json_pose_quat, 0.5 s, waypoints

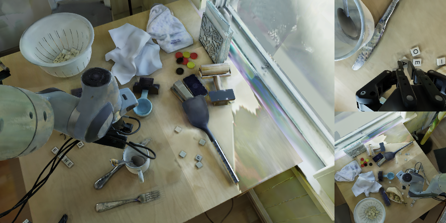R 546 114 41, -3 1 -100, -49 87 2, 17. Camera 393 -240 897, 35 29 -89, 65 -76 1
{"arm": {"position": [0.546, 0.114, 0.041], "rotation": [0.013, 0.252, -0.968, -0.007], "gripper": 0.017}}

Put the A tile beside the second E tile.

{"arm": {"position": [0.457, 0.133, 0.053], "rotation": [0.002, -0.261, -0.965, 0.000], "gripper": 0.006}}
